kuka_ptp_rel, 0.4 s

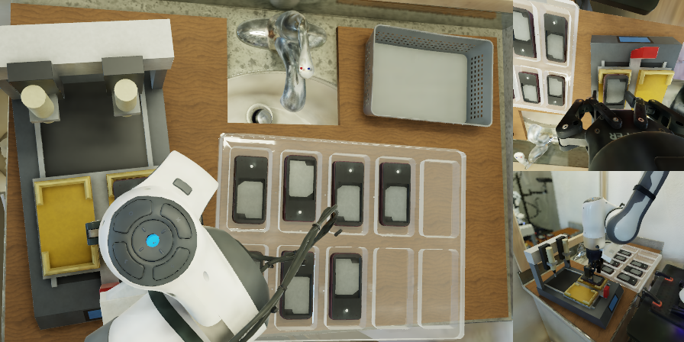R joints -16 12 41 -144 -20 152 30, 415 212 102, 1 -1 -100, -19 98 -2, 69. Camera 435 236 868, 8 -23 -97, 6 -97 23

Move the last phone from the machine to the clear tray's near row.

PTP_REL {A1 -2.20, A2 -3.97, A3 3.05, A4 -0.12, A5 5.97, A6 -2.58, A7 -4.35}
GRIP(69.0)
